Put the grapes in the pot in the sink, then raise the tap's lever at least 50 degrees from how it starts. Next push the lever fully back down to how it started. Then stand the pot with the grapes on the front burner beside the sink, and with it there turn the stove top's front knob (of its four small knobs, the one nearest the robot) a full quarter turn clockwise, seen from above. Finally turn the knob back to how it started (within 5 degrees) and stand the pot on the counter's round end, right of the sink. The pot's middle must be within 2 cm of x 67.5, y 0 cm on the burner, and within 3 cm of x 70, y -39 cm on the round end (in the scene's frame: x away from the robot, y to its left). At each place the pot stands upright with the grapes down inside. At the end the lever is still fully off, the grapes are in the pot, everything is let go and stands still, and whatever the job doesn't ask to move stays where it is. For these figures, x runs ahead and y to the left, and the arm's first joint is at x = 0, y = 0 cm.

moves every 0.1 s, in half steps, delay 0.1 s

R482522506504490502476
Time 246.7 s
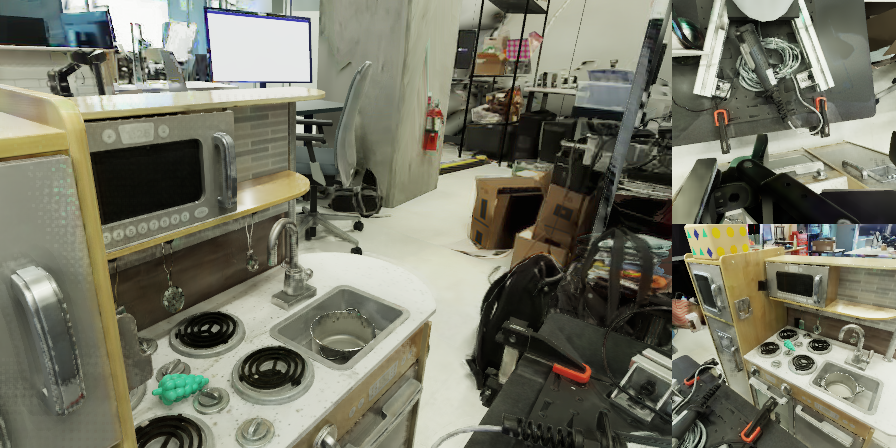C522 R556476341507594465432479430084e630409277

R464546512506482504476
R446566518508474506479
R452562516508476504490
R450566518510474504500
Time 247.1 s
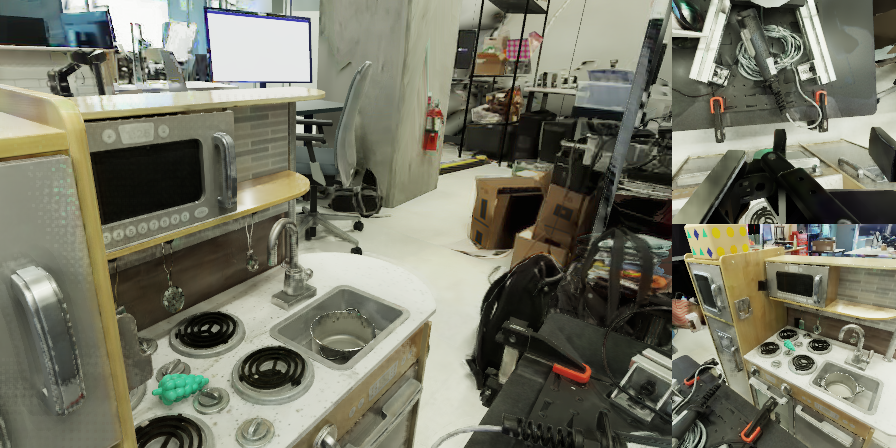C522 R552480342507594468436479426061e629409278

R448566522512472504500
R442570524512470506500
R454558520510474504500
R452560522510474504500
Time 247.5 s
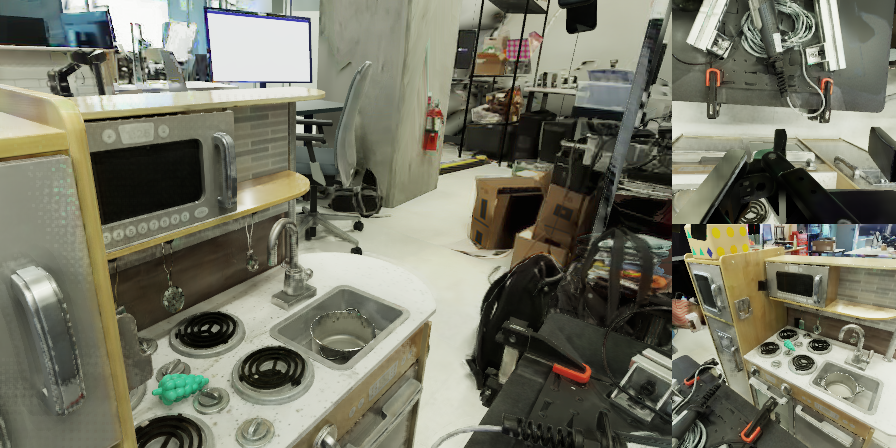C522 R543491344508596473448481417060e624407283

R450564524512472504500
R444570526512468506500
R454558520510474504500
R452560520510474504500
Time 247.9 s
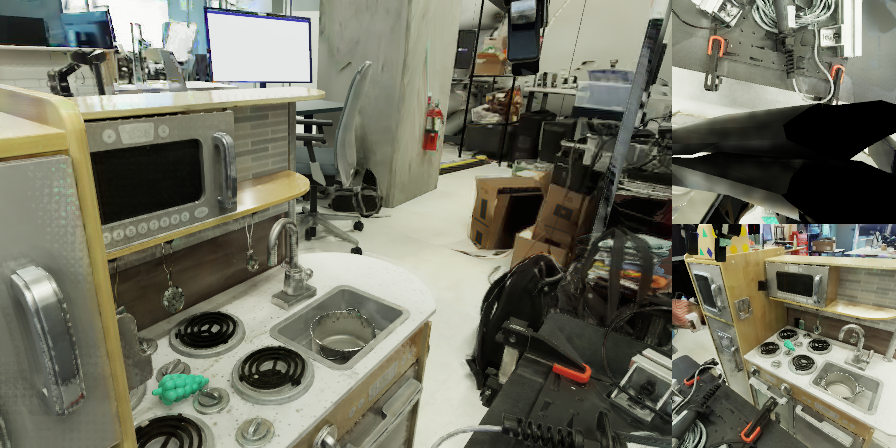C522 R536501347509597478460483410060e619406287

R448564524512472506500
R442570526512468506500
R452558520510474504500
R450562520510474504500
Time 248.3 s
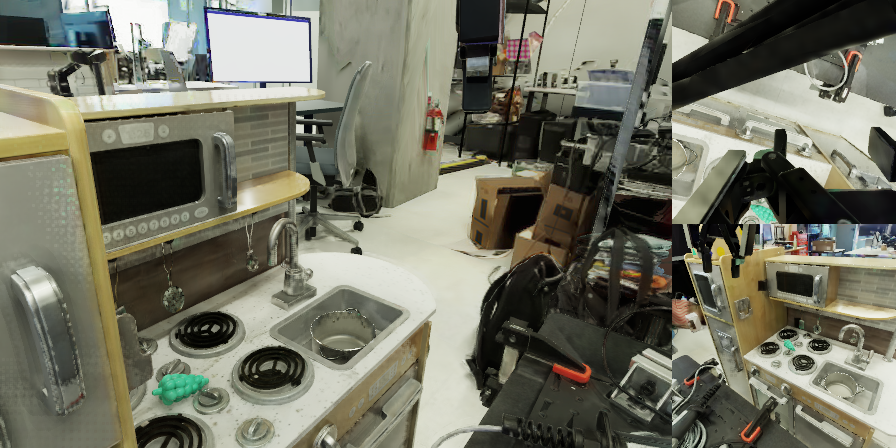C522 R529509349508598483470486406060e614405291

R446564524512472506500
R440570526512468508500
R452558520510474506500
R450562520510472504500
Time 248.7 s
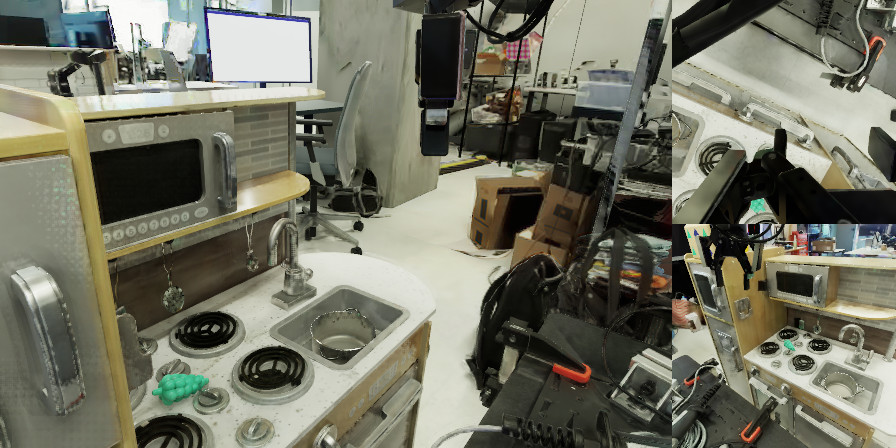C522 R521519352507599489484490402060e605405295

R446564522512472504500
R438568526512468506500
R448556522510474506500
R444558524510472506500
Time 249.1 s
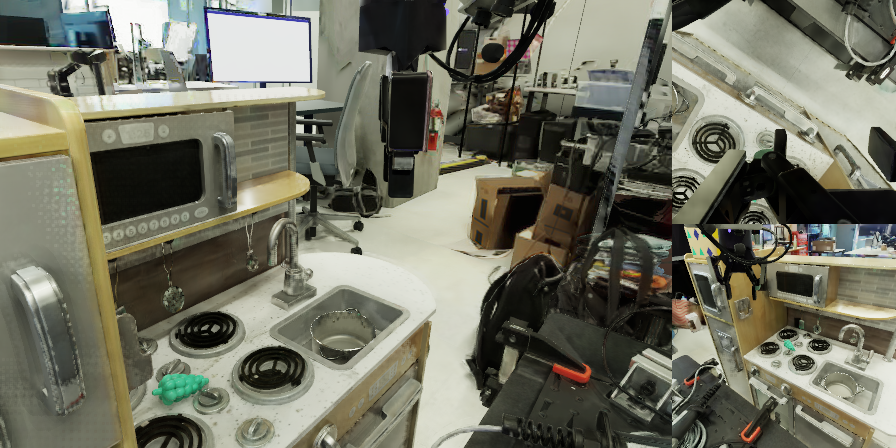C522 R514529354506600494498494400060e598406299

R440560526510472506500
R432566528512468506500
R442556524510474504500
R438560524510474504500
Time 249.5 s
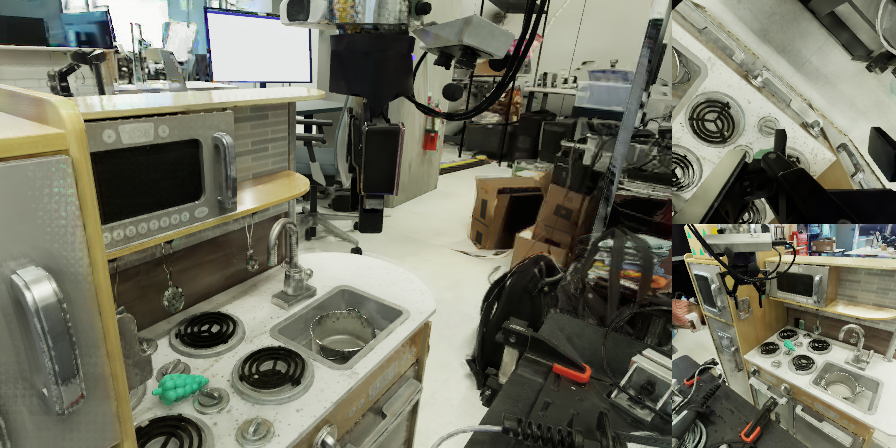C522 R507538357503600499511499401060e589408304

R434562528510472506500
R428568530512468506500
R440556526510474506500
R438560524510474506500
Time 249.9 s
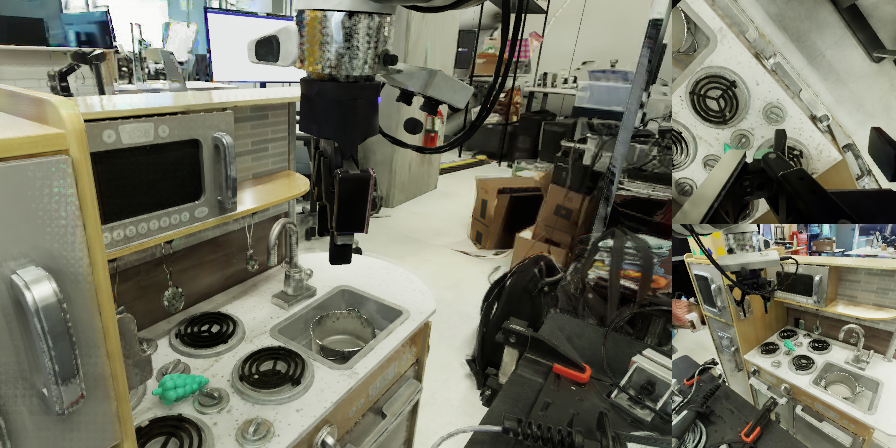C522 R499547359500600504523504403060e580412308

R434562526510472506500
R428568528512468506500
R438558524510474506500
R436562524510474506500
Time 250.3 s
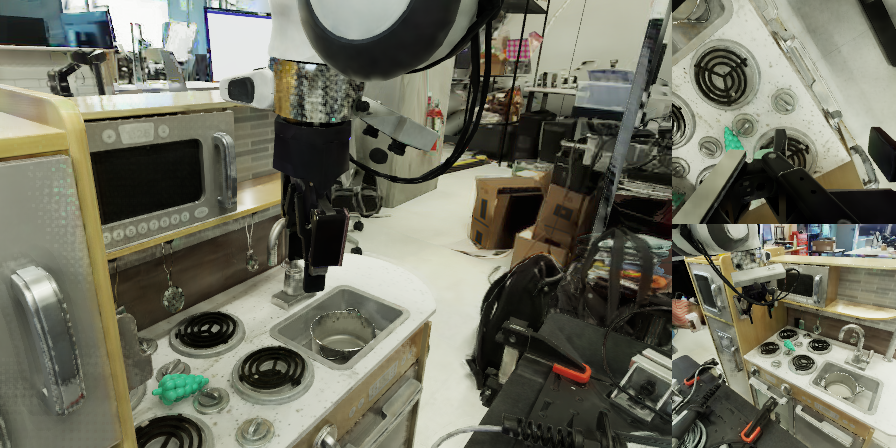C522 R492556362497600508535509407060e572417312

R432564526510472506500
R426570528512468508500
R436558524510474506500
R434564524510474506500
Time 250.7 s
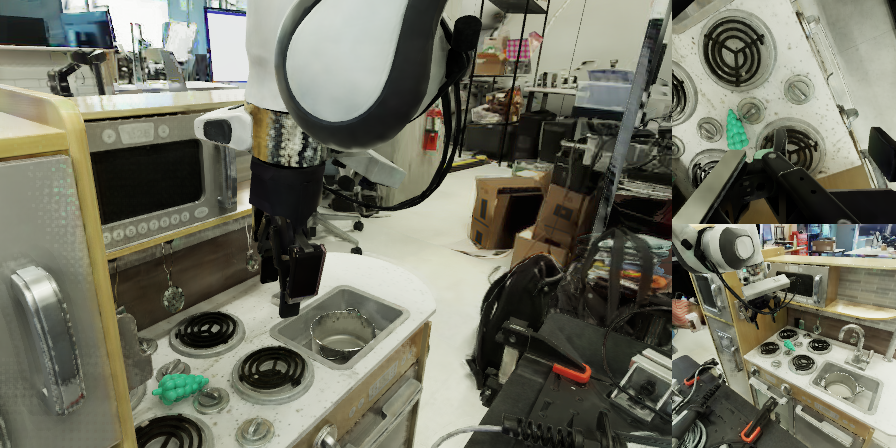C522 R484566364493599511547514413060e563423316

R432564526510472506500
R424570528512468508500
R434560524510474508500
R432562526510474506500
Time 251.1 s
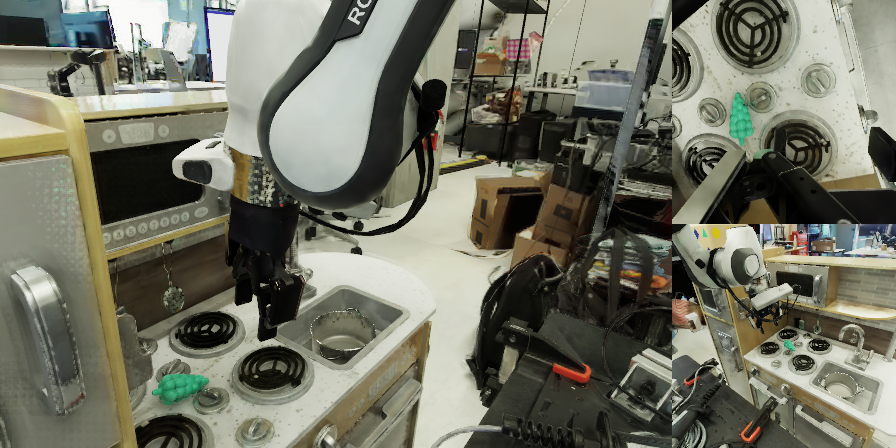C522 R478574366489598514556518419060e557430319

R428564528510476506500
R422568531510474508500
R432556528508478506500
R430560530508482506500
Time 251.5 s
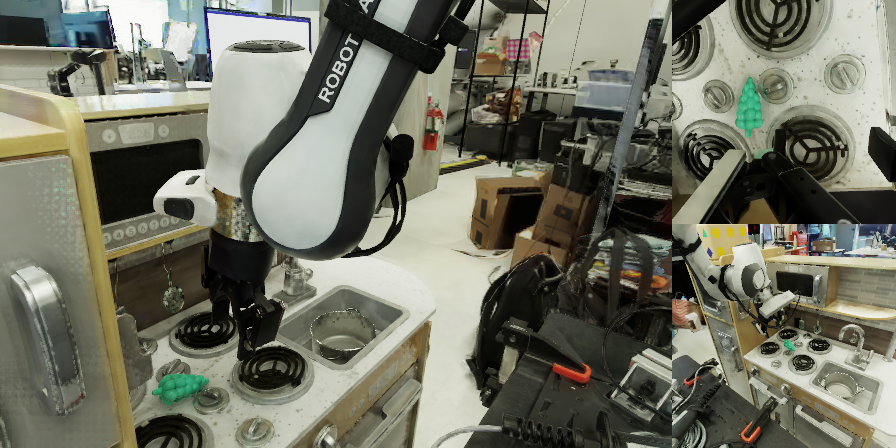C522 R469584369485597516565522427060e549440323

R424560534506484506500
R418562537506486506500
R426554534506488506500
R434550534504492504500
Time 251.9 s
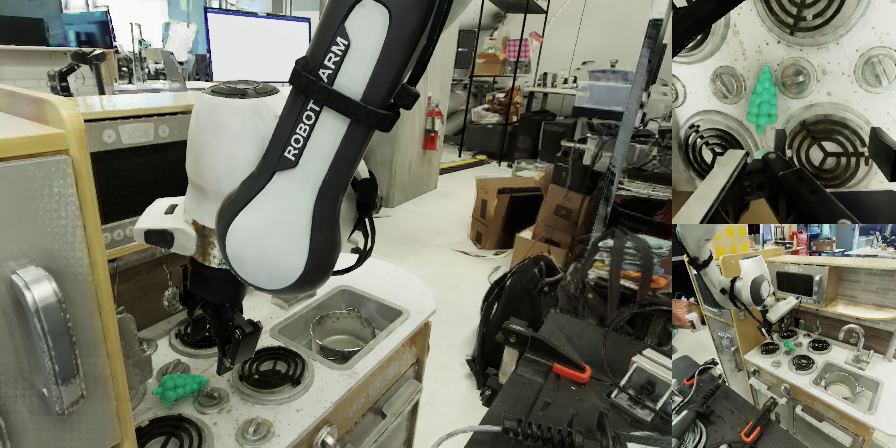C522 R461592372482597517569525432060e544449326

R440542534504494504500
R446536532502494502500
R452530528
R462526524
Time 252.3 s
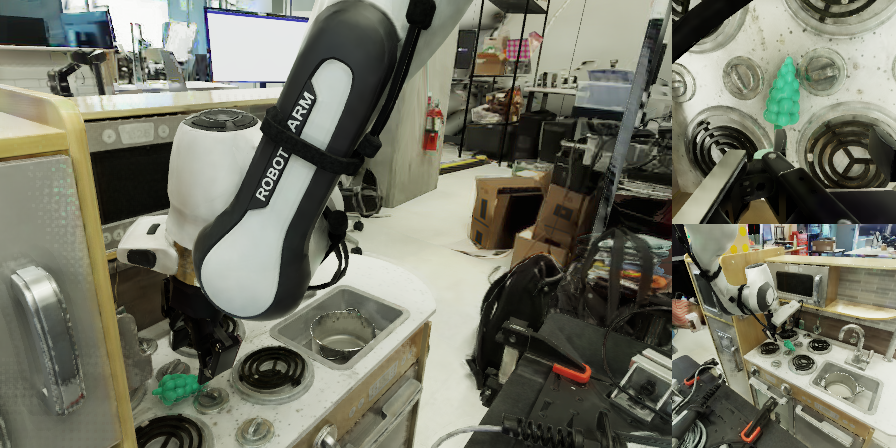C522 R454598376480596519571527435060e540458328

R468520522
R472516520
R476514518
R478514516
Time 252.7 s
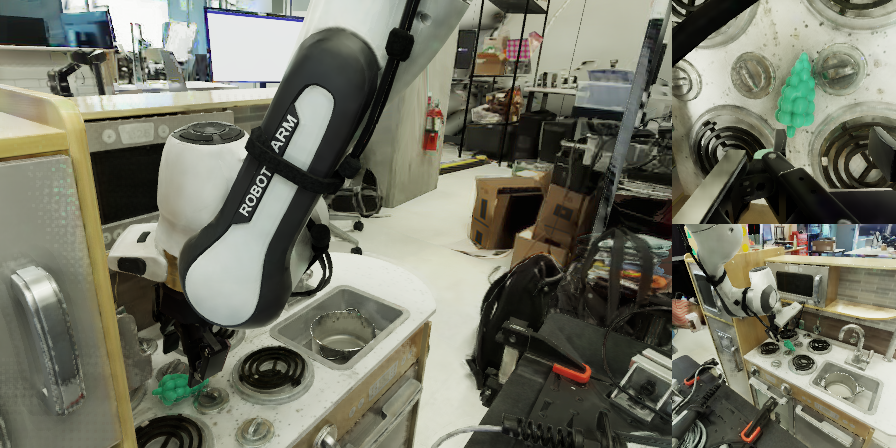C522 R451601377480596519571528435060e539463329

R478514516
R482512514
R486508512
R490504510
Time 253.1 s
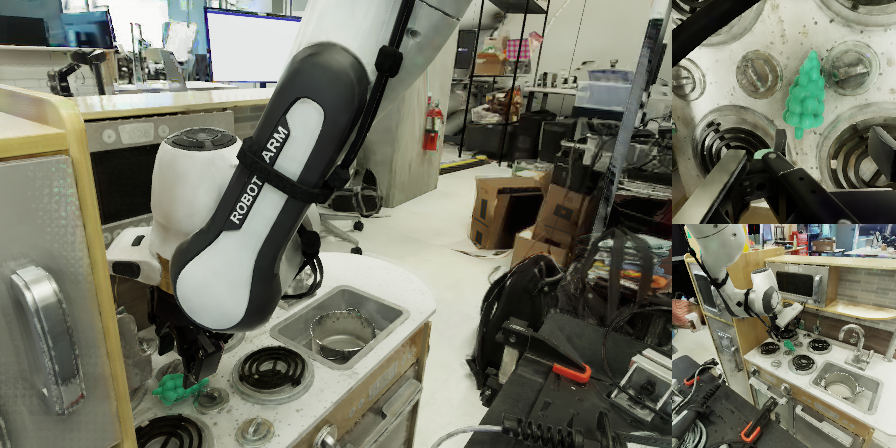C522 R448603379480596519571528435060e539466330

R492502508
R494500506
R496500506
R498500504
